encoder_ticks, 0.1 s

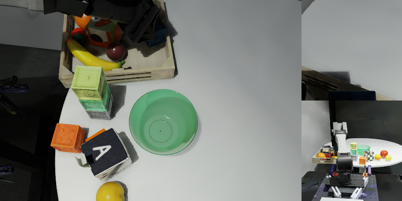R joints 15 162 141 -16 -7 -4, 660 193 76, 73 32 -60, 39 -92 -2, 50. Camera 645 -240 543, 2 43 -90, 100 -7 -1
2216,3889,3651,1860,1964,2003,50

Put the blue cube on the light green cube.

2216,3767,3539,1864,1968,2009,10
